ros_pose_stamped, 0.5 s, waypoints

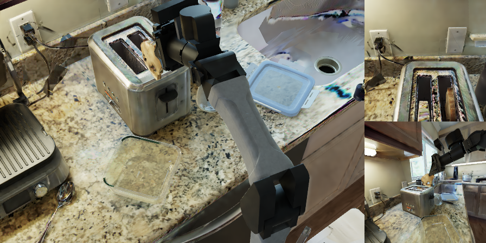R 476 -81 307, 94 -3 -33, -3 -100 -1, 12. Camera -186 355 1025, 51 -38 -77, -60 -80 0
pose: {position: {x: 0.4764, y: -0.0807, z: 0.3066}, orientation: {x: 0.816, y: -0.014, z: 0.578, w: 0.006}}
gripper: {position: 0.0115}

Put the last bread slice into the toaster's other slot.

pose: {position: {x: 0.5725, y: -0.0847, z: 0.3004}, orientation: {x: 0.769, y: -0.013, z: 0.639, w: 0.008}}
gripper: {position: 0.0095}
